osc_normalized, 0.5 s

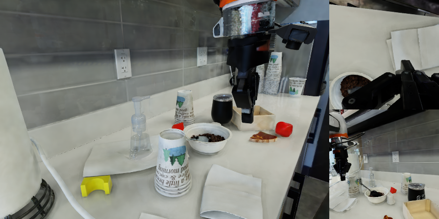R 267 161 172, -5 -10 -99, -30 95 -8, 0. Camera 72 536 320, 75 -58 -31, -62 -79 -3

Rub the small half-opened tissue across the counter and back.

[-0.041, 0.164, -0.331, 0.040, 0.095, 0.118, 1.00]
